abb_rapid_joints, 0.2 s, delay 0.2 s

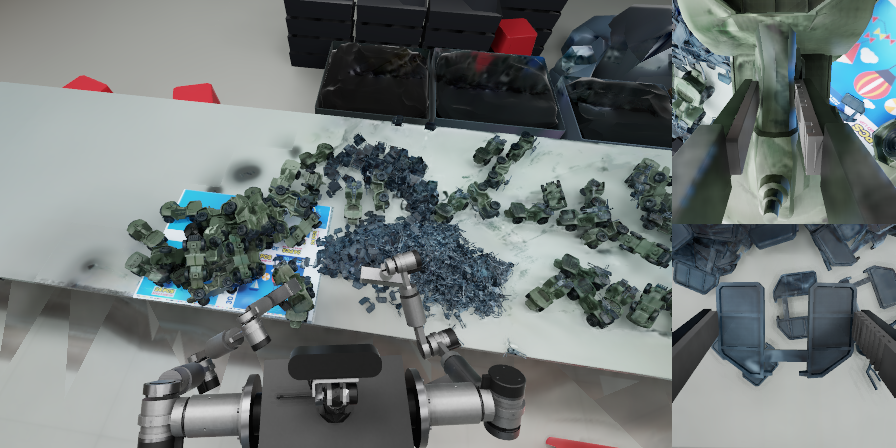R joints 138 -99 -103 -81 -3 116 24, 457 -194 126, 26 -5 -96, -18 -98 0, 63. L joints -108 -88 157 -133 10 106 88, 417 131 210, 59 -30 -75, -26 81 -52, 18. Camera -105 9 1384, 55 -3 -83, -4 -100 1
T_ROB_R: MoveAbsJ [138.3,-98.9,-103.0,-81.0,-3.1,116.0,24.1], vmax, fine, tool0;
T_ROB_R: g_MoveTo 63.1;
T_ROB_L: MoveAbsJ [-107.9,-87.6,157.4,-132.7,10.4,106.3,88.4], vmax, fine, tool0;
T_ROB_L: g_MoveTo 18.1;

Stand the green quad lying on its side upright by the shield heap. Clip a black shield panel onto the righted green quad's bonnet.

T_ROB_R: MoveAbsJ [137.6,-99.0,-103.3,-81.8,-3.3,115.8,24.5], vmax, fine, tool0;
T_ROB_R: g_MoveTo 22.8;
T_ROB_L: MoveAbsJ [-131.6,-108.8,146.6,-90.2,-22.8,113.9,109.5], vmax, fine, tool0;
T_ROB_L: g_MoveTo 0.0;
